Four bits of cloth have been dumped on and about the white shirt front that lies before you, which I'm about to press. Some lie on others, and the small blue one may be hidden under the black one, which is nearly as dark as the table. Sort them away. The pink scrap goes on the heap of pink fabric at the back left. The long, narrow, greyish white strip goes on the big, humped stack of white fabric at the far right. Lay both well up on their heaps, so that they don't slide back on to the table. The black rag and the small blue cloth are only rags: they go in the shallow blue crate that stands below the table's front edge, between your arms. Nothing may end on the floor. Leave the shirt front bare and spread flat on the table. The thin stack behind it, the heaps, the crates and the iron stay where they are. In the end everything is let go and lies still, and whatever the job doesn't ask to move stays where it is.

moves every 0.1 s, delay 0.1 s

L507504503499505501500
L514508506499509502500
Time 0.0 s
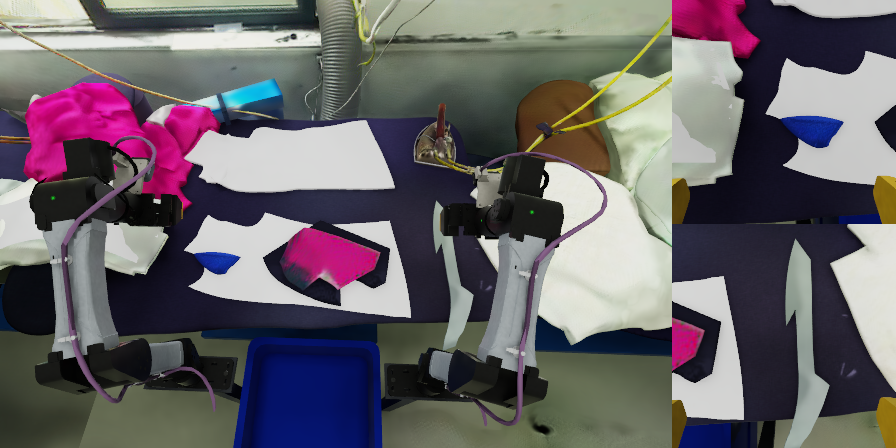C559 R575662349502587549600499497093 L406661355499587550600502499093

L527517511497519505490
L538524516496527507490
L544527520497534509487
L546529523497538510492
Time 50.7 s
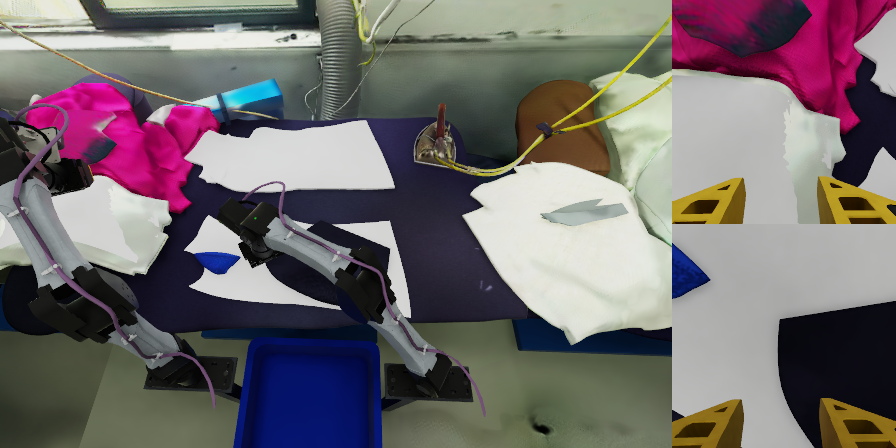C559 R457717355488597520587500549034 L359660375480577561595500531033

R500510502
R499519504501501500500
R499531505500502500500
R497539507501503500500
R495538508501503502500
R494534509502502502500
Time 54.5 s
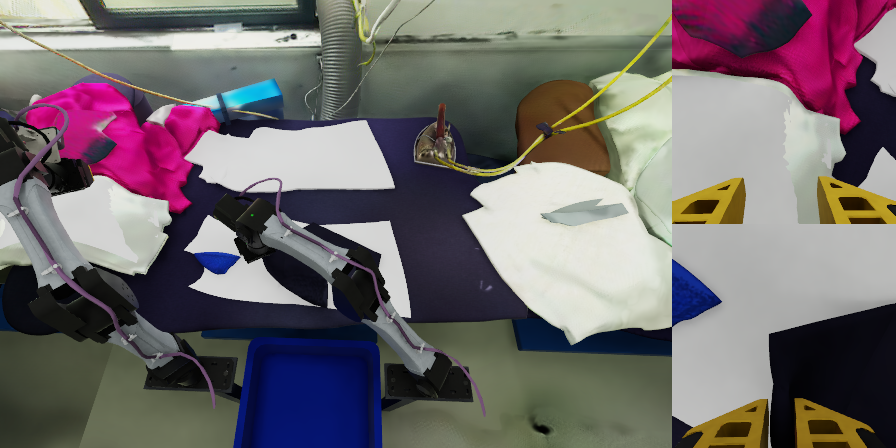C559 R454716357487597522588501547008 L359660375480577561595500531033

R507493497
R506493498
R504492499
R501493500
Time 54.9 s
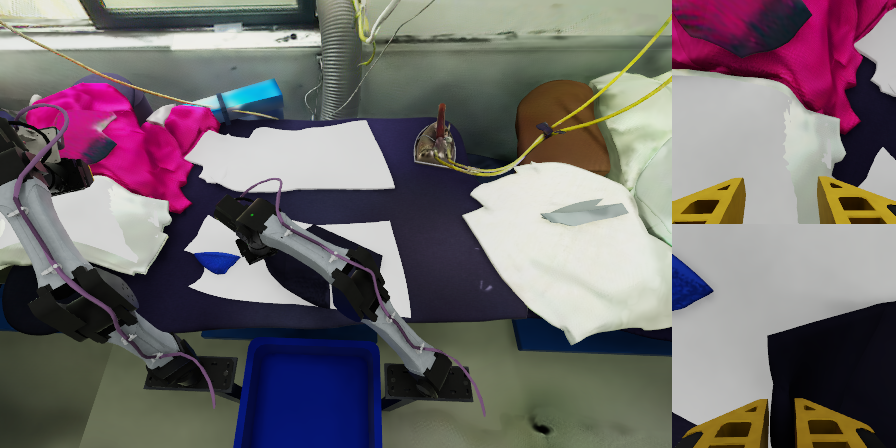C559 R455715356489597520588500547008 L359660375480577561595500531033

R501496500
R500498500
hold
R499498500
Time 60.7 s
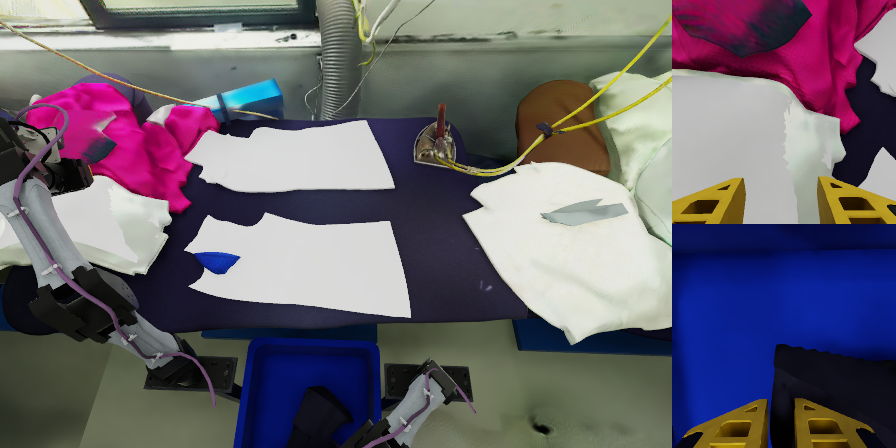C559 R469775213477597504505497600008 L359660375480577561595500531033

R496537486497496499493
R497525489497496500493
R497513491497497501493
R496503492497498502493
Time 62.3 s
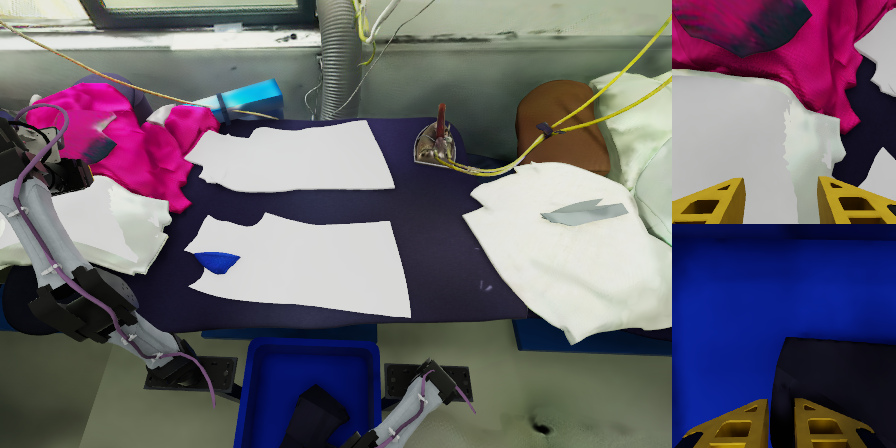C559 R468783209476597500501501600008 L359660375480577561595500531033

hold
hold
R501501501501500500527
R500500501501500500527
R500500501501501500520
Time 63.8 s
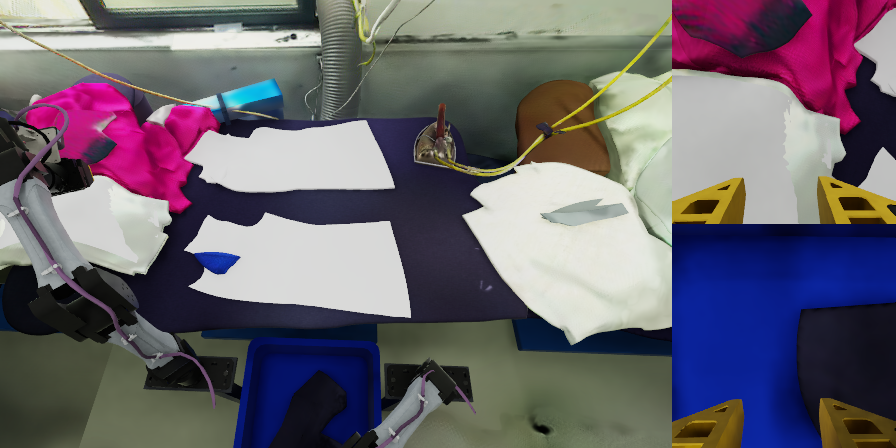C559 R468783209477597500501500600034 L359660375480577561595500531033

hold
R499488500 L504504500498505501500
R500478500 L509509499497509502500
R501455503 L517518498493518504500
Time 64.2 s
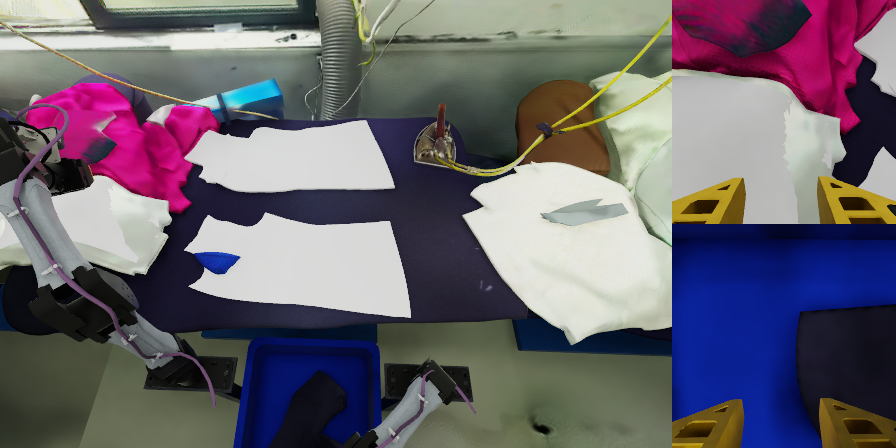C559 R468783210477597501501499600034 L359661375480577561596501529033

R501432505 L525527496490526506500
R503413517498499503500 L533531495488534508500
R506406530497499504500 L538531494487540508500
R514414547499499503500 L541529492486543509500
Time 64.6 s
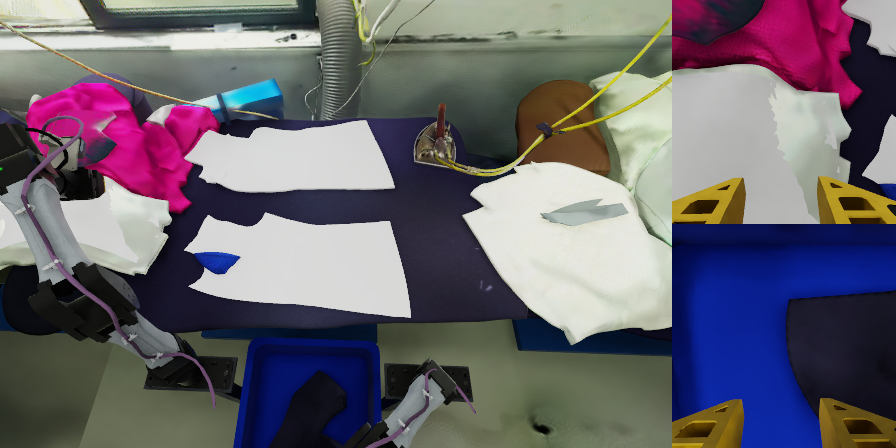C559 R470764212475597500501501600034 L365670375489583554599511503033

R517425557 L542528491486544508500
R519430560501498501500 L542533489484544507500
R521431559501497501500 L540535488483544507500
R522431557500497502500 L539539487482544507500
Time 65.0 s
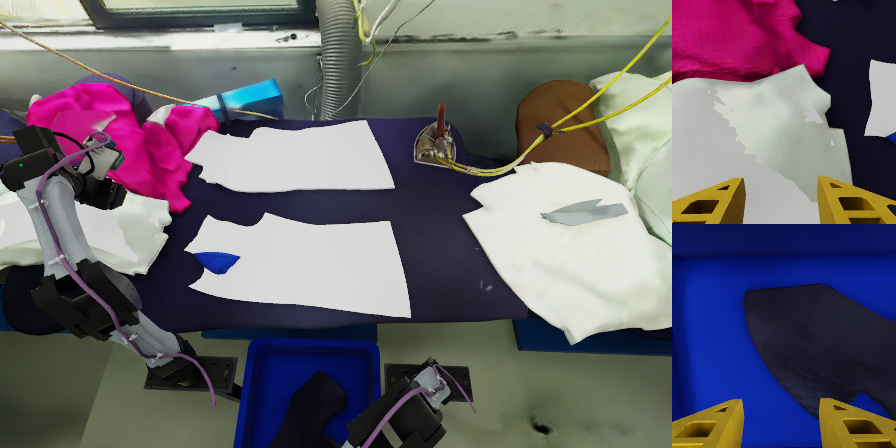C559 R475742229473596501503500600034 L375676375499588547590521462033

R523431557500497502500 L537542487480544507500
R526437561500498501500 L534545485479543508500
R529442564500500500500 L532544483478542508500
R531449568500503498500 L532544481478542509500
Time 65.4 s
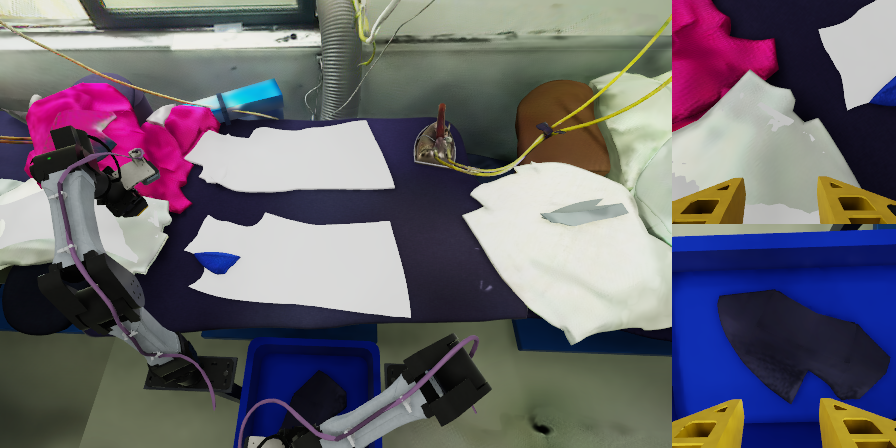C559 R478720248467594502507500600034 L386686375506594533564521426033

R533454568500505497500 L532543480478542509500
R533461569499508497500 L534546479477541509500
R533465569499510498500 L535547478477541510500
R531469570498513499500 L539550477479534508500
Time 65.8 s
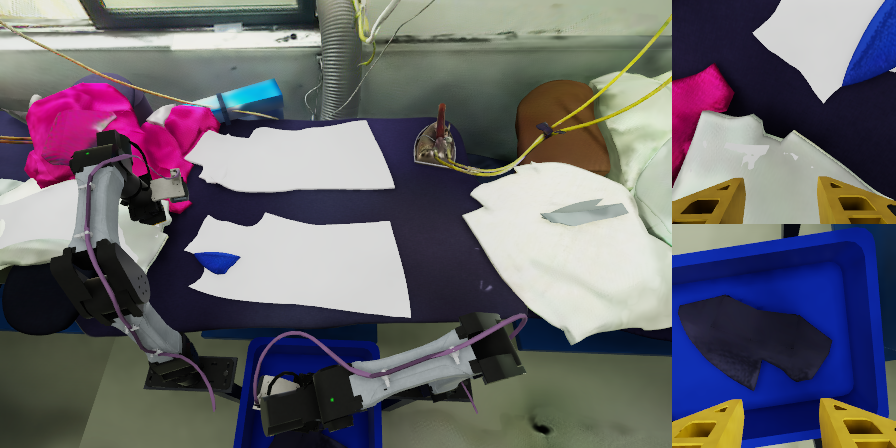C559 R484707273468594509522498598034 L397697373505599515527514405033

R529471570497515500500 L542551477483527507500
R528472569497517501500 L540548481488517504500
R526470567497518503500 L537544487493509503500
R531470563498519505500 L531536491497503502500
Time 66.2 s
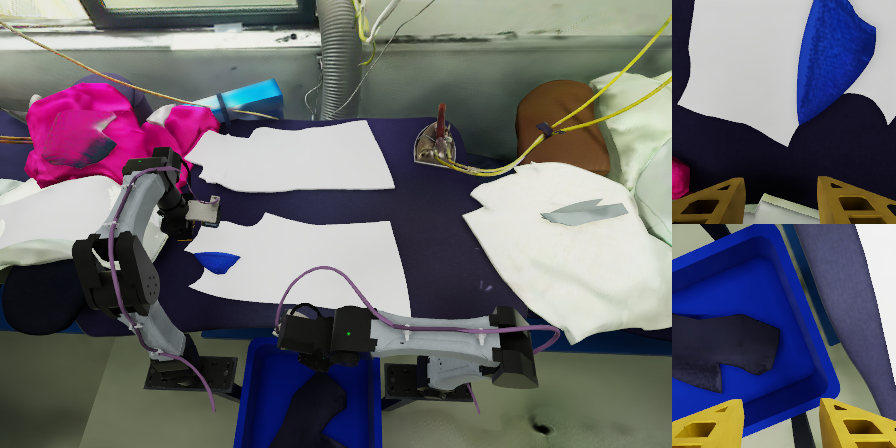C559 R493701300474595518547496588034 L412712368503600501501501400033

R537471560498520506500 L529532492
R547474554499521506500 L517521493498497501500
R552475550499522506500 L508511494498497501500
R558477542500523506500 L500506494498497501500
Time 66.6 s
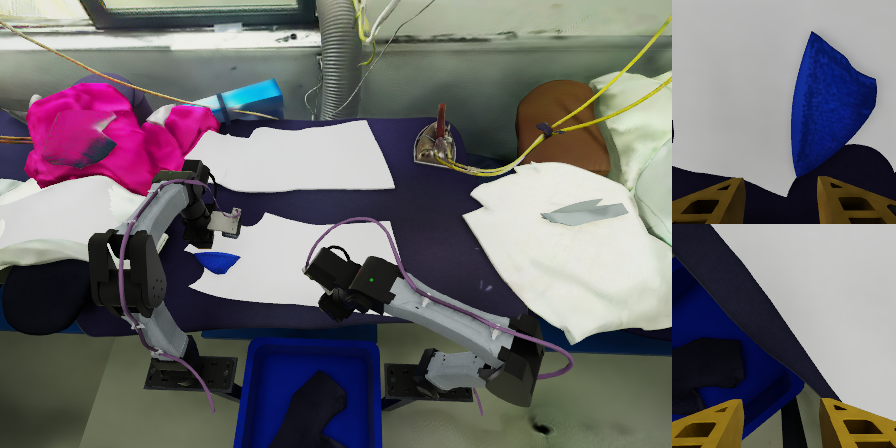C559 R508695323481595526573496569034 L420718368502600502500502400033

R562478537501523507500 L498506491496498501500
R562480532502522507500 L498506489495498500500
R560481530503521507500 L498506488495498500500
R547483523503516507500 L499505488495499500500
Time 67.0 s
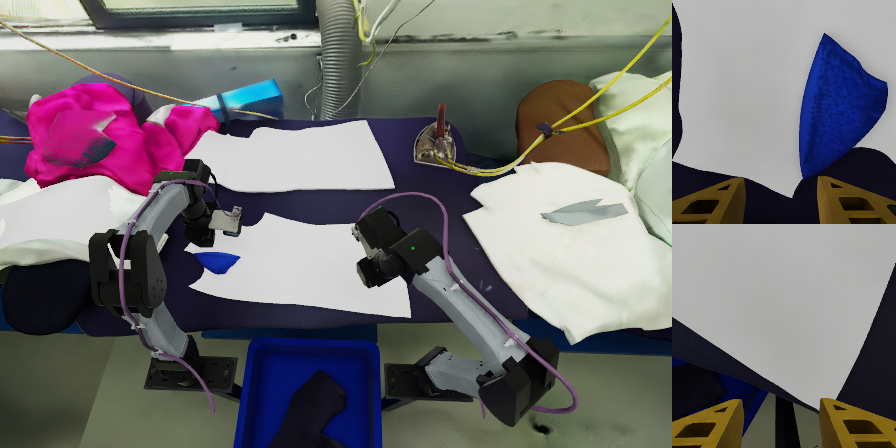C559 R531692338490594531591496540034 L419719369502600503501503400033

R536484518503511507500 L499504490496499500500
R516486509503503506500 L499501493497500500500
R502489502503498506500 L499501494
R494492498502496505500 L500500495
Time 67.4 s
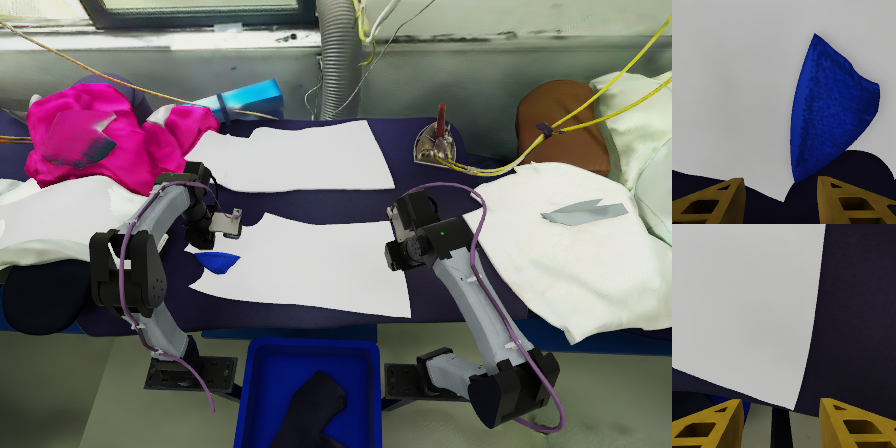C559 R542690343494594534596496527034 L419720367502600501502501400033

R493493497502496505500 L500500495
R494493497502496505500 L500500496
R494493497502496505500 L500500497
R495493498502497505500
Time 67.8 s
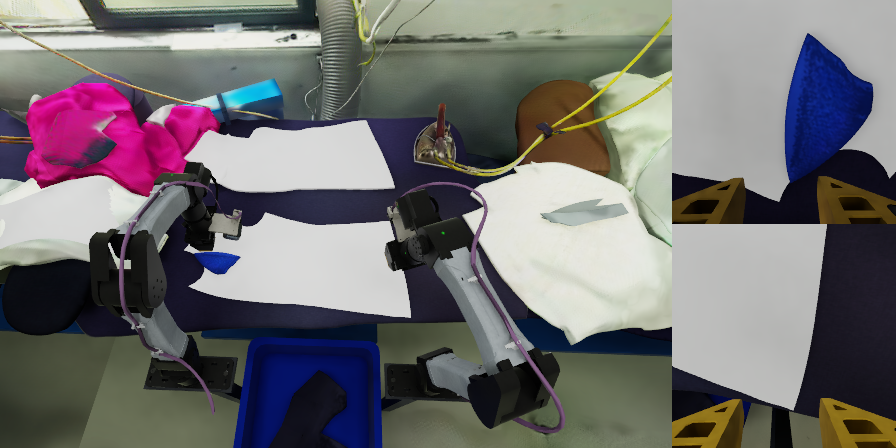C559 R542690343492594533596498529034 L419720366501600500502500400033

R496493498502498504500
R498493499502499503500
R499495500
R501498500
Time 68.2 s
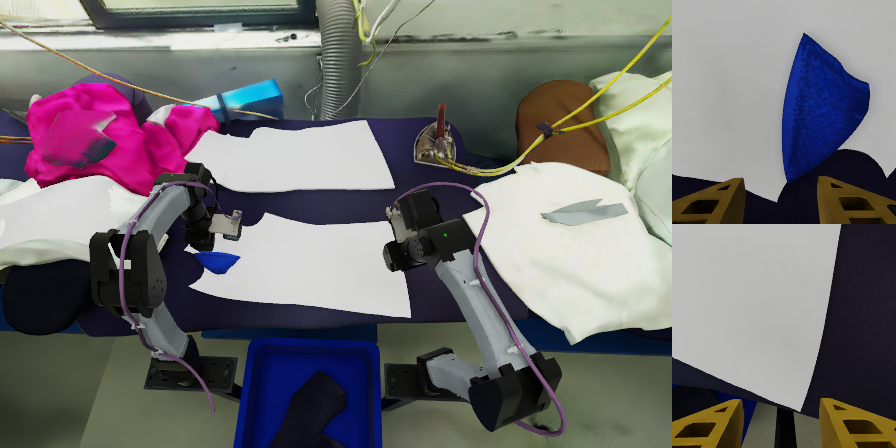C559 R540688342488593534595501532034 L419720366501600499502499400033

hold
hold
hold
hold
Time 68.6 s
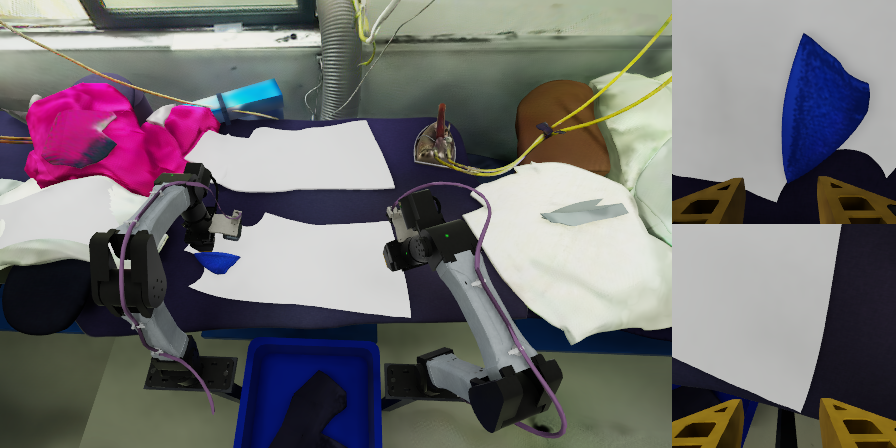C559 R540688342488593535595501531034 L419720366501600499502499400033

hold
L500509499500501500500
L500519498500503500500
L500529499501505500500
L501534505504507500500
L501532511506506500500
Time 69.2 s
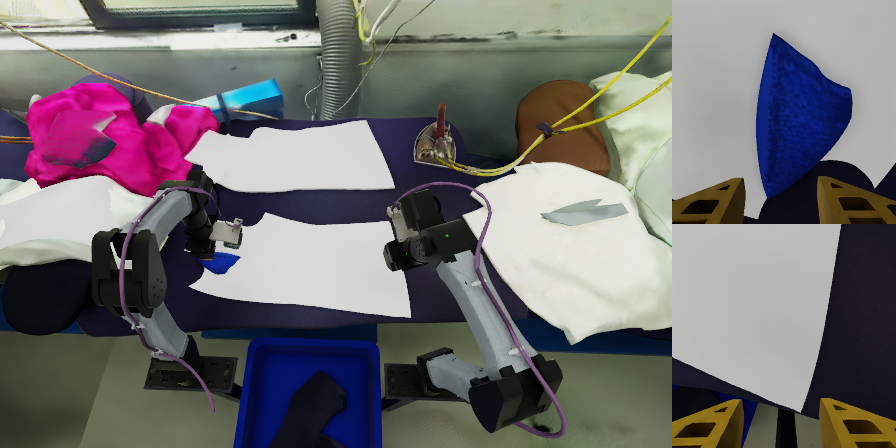C559 R540688342488593535595501531034 L419728360501600494499494400033

L500530514506505500500
L500526516506503500500
L500523516506503500500
L500519515505502500500
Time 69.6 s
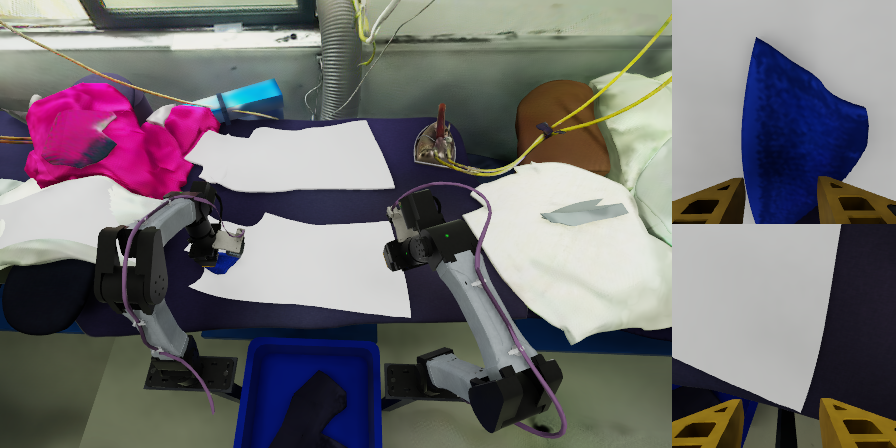C559 R540688342488593535595501531034 L419734361501600495497495400033

L500516514505502500500
L500513513504502500500
L500513512504502500500
L500512512504501500500
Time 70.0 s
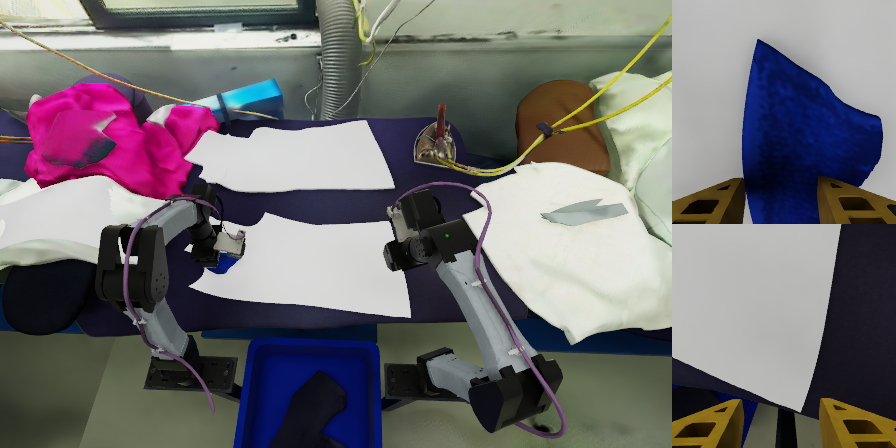C559 R540688342488593535595501531034 L419736361501600496496496400033

L500512511504501500500
L500512511503501500500
L500512510503501500500
L500512510503501500500
L500512510503501500500
L500512510503501500466
L500512510503501500466
L500512506501501500485
